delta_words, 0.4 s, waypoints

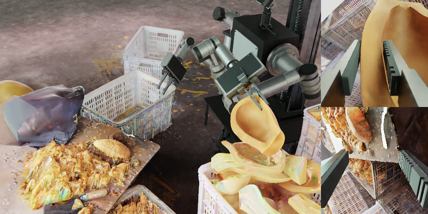R 4 1087 1751, -50 56 -66, 50 81 31, 46. L 334 729 1080, 43 31 -85, -77 62 -16, 20. Camera 1583, 0 56 83, 100 0 0

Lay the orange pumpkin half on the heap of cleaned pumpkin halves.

R right 0 tipaway 0 close 1 L right 29 down 44 near 2 tipnear 2 ccw 11 tipleft 2 close 20
